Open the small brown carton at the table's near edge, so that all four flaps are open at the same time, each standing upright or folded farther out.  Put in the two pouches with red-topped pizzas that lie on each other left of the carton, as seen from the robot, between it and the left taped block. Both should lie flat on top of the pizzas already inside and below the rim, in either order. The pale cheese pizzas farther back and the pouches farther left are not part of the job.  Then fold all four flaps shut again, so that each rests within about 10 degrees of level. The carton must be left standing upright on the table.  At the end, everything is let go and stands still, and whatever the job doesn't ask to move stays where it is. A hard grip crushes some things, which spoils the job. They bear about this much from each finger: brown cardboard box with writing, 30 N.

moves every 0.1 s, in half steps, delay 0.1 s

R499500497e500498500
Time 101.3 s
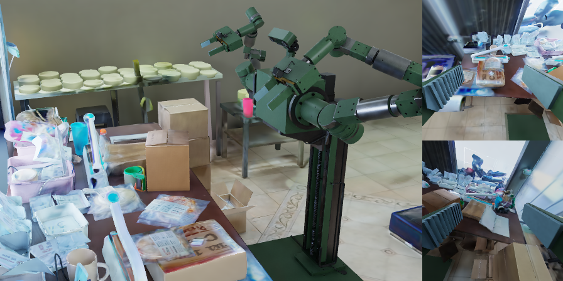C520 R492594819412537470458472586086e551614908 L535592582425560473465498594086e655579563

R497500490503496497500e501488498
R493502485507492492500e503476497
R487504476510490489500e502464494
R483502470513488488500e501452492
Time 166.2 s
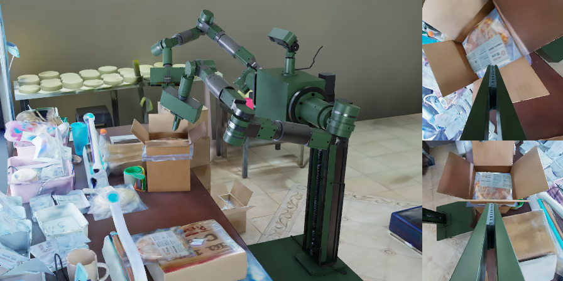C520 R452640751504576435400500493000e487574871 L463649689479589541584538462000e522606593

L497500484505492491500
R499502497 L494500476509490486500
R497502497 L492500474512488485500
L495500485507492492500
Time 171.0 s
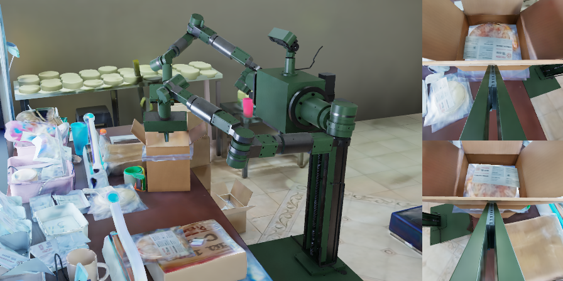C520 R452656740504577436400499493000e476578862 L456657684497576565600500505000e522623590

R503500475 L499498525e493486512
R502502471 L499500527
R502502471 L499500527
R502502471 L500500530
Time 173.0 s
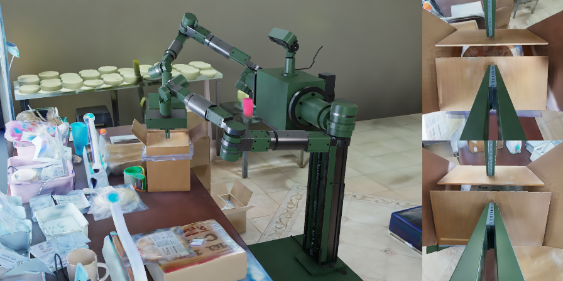C520 R453661721504576436400499493000e468575843 L456661704497576565600500505000e516622602

R500506494 L501504504
R500506494 L500506506
R500506494 L501506504
R501506496 L501504504
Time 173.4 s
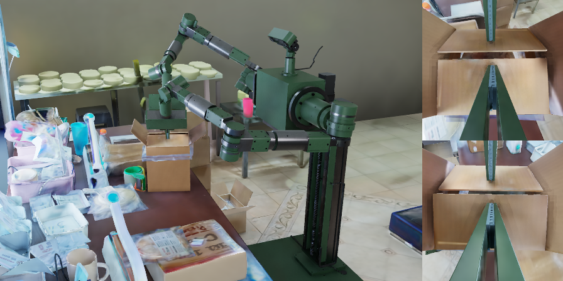C520 R453662720504576435400499493000e467575842 L455662705497576565600500505000e516622603

R501504496 L498504506
R500504494 L498504506
R500506494 L501504504
R499506496 L501504504
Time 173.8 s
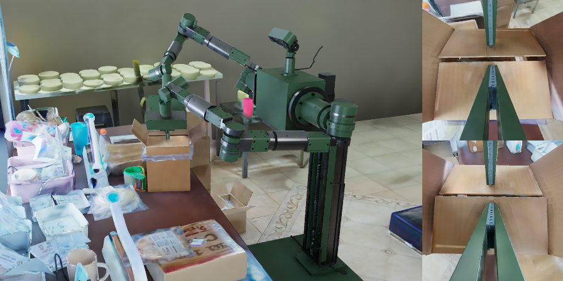C520 R453663719504576435400499493000e466575841 L455663706497576565600500505000e516623603

R499504496 L501504504
R500504494 L501504504
R501504496 L499504504
hold
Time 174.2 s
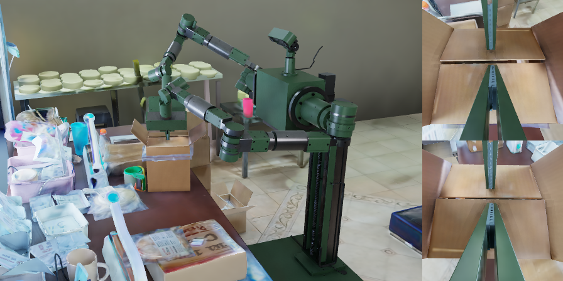C520 R453664718504576435400499493000e466575839 L455664707497576565600500505000e516623604

hold
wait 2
R500504500 L500502500
R501506498 L500506500
R500506500 L500506500
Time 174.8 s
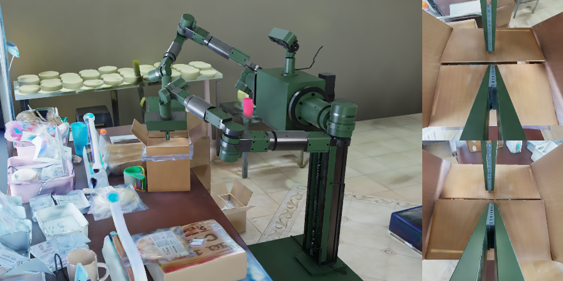C520 R453665718504576435400499493000e466576839 L455665707497576565600500505000e515623604

R500504500 L500504500
R500504500 L500504500
R500506500 L500506500
R500508500498502499500 L500506500
